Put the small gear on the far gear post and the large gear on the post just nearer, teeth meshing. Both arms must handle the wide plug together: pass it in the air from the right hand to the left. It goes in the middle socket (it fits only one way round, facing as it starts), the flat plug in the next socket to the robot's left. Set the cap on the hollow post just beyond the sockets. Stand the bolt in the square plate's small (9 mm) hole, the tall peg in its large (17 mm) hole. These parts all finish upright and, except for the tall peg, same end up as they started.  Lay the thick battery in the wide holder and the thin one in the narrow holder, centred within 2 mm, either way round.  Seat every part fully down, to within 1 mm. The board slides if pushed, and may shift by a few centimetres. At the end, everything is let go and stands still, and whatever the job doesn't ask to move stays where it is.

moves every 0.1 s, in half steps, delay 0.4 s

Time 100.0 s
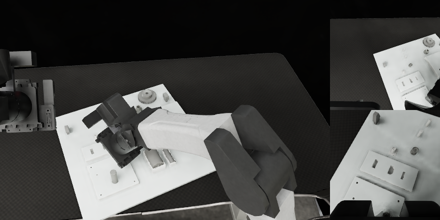C546 R467674365457582538567500575020 L427628361494568573600500508074

R502446498507500509500
R500424500511500511500
R502404500515498515500
R506396500515498515500
R508404525517502517500
R512420547517506515500
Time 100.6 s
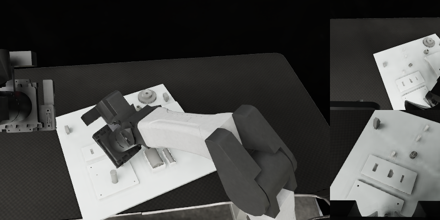C546 R466672366456580539567500575029 L427628361494568573600500508074

R513438561517510515500
R524454576517512513506
R528466584517514513506
R520474576517510511500
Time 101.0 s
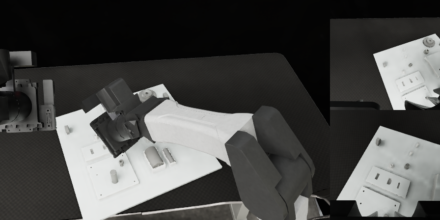C546 R465660368450574545567500574029 L427628361494568573600500508074

R520484580517512511505
R520496584515512509505
R516506575512510507500
R522508580512512507505
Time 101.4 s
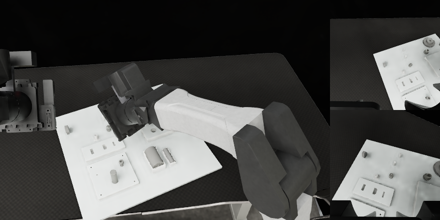C546 R470654379450568553573500569036 L427628361494568573600500508074

R526506584514512507505
R520502576514510507500
R524500582513512509500
R524502584513514509500
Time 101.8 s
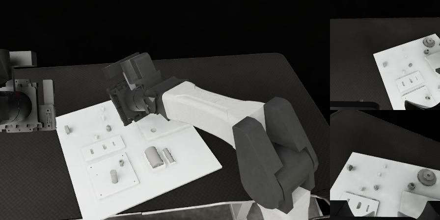C546 R473653390451563561578500563041 L427628361494568573600500508074

R520502576513512509500
R522500580513514509500
R524498582515516511500
R520494582515516511500
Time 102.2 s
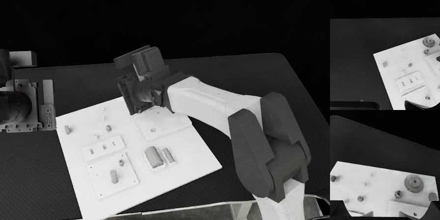C546 R477653402453558567582499557045 L427628361494568573600500508074

R522508584517514511500
R522522584517514511500
R517528569513512509500
R516542547506508506500
